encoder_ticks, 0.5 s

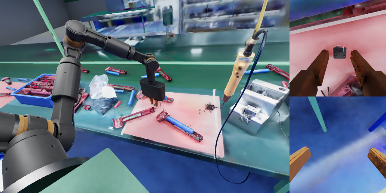R joints 116 -88 74 75 -9 -50 -157, 571 -438 -231, 66 -3 -75, -4 -100 1, 72. L joints -47 49 62 -98 -117 55 -38, 540 488 16, 0 0 -100, 9 -100 0, 27. Base. Head 46 42. Camera 127 39 554, 49 62 -61, 70 -70 -15
3366,1046,2895,2906,1940,1483,258,72,1508,2604,2752,936,717,2669,1613,27,0,0,2048,2575,2525

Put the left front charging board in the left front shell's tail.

3366,1046,2895,2906,1940,1483,258,72,1510,2605,2752,935,720,2660,1612,16,0,0,2048,2575,2525
